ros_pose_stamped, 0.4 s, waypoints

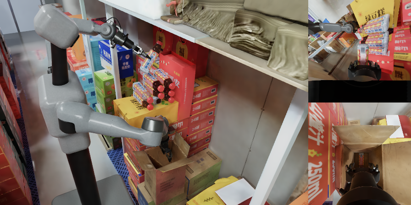R 506 -163 315, 17 2 -98, 4 -100 -2, 75. L 515 111 900, 67 -50 -55, 32 86 -39, 56. Camera -7 -1054 1428, 36 75 -55, 90 -43 0
right_pose: {position: {x: 0.5060, y: -0.1631, z: 0.3146}, orientation: {x: -0.996, y: -0.018, z: -0.086, w: 0.010}}
right_gripper: {position: 0.0747}
left_pose: {position: {x: 0.5153, y: 0.1105, z: 0.8995}, orientation: {x: 0.068, y: 0.877, z: -0.253, w: 0.402}}
left_gripper: {position: 0.0563}

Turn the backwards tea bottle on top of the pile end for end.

right_pose: {position: {x: 0.5058, y: -0.1624, z: 0.2860}, orientation: {x: -0.996, y: -0.019, z: -0.086, w: 0.008}}
right_gripper: {position: 0.0735}
left_pose: {position: {x: 0.5140, y: 0.1090, z: 0.8983}, orientation: {x: 0.192, y: 0.859, z: -0.196, w: 0.432}}
left_gripper: {position: 0.0381}
